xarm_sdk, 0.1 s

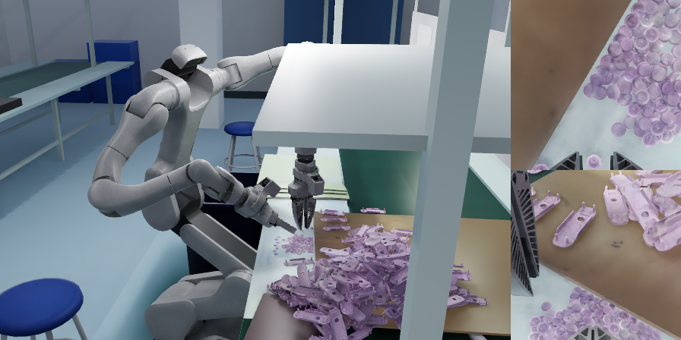R 263 -44 64, 43 64 -64, 82 -57 -1, 0. L 256 71 29, 0 0 -100, -62 -79 0, 19. Base. Camera 819 -1414 809, -42 84 -34, 89 45 0
right.set_servo_cartesian([262.8, -44.0, 64.2, -179.6, -50.2, 55.2])
right.set_gripper_position(0)
left.set_servo_cartesian([256.1, 71.4, 28.6, -180.0, 0.0, -38.0])
left.set_gripper_position(132)
base.move(0.0, 0.0, 0.0)

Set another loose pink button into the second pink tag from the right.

right.set_servo_cartesian([262.8, -44.0, 64.2, -179.6, -50.1, 55.1])
left.set_servo_cartesian([256.1, 73.1, 28.4, -179.8, 0.2, -37.8])
left.set_gripper_position(138)
